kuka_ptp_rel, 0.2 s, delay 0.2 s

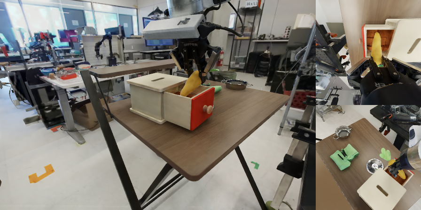R joints 30 34 -9 -103 -18 128 120, 599 177 123, 1 -32 -95, 100 7 -1, 32. Camera 352 557 229, 68 -62 -39, -68 -73 -3

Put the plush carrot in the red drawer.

PTP_REL {A1 0.06, A2 0.50, A3 0.01, A4 0.15, A5 0.01, A6 0.29, A7 0.18}
GRIP(0.0)
